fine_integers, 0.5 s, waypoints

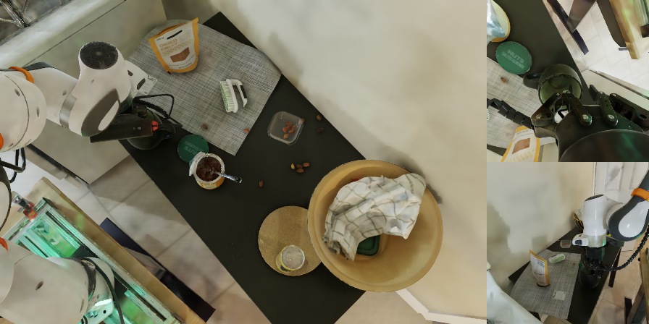R 357 204 97, -11 9 -99, -76 63 14, 45. Camera 242 -311 1104, 23 20 -95, 64 -77 0
35659,20359,9738,13034,-27875,-2026,4506

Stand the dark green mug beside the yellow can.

35796,20359,9931,13018,-27870,-2049,4061
